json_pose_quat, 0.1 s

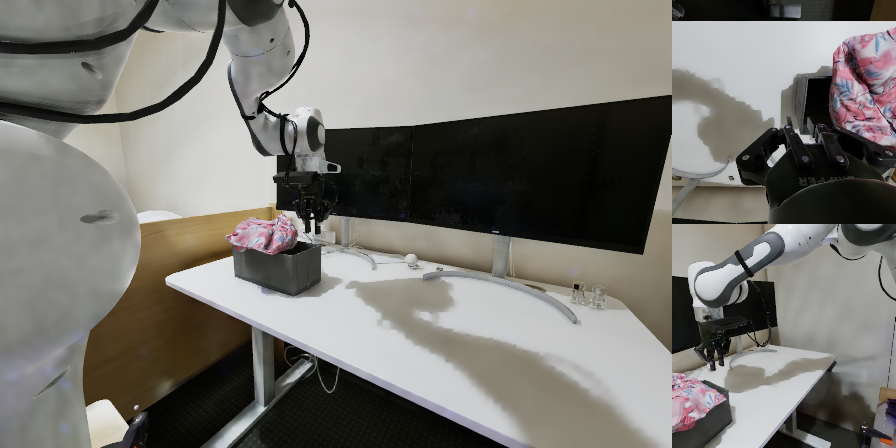R 637 234 201, 2 -2 -100, -3 100 -2, 33. Camera 17 -253 374, 82 53 -19, 55 -84 2
{"arm": {"position": [0.637, 0.234, 0.201], "rotation": [0.009, -0.016, 1.000, -0.012], "gripper": 0.033}}

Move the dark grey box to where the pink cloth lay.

{"arm": {"position": [0.607, 0.190, 0.250], "rotation": [0.000, -0.022, 1.000, -0.001], "gripper": 0.032}}
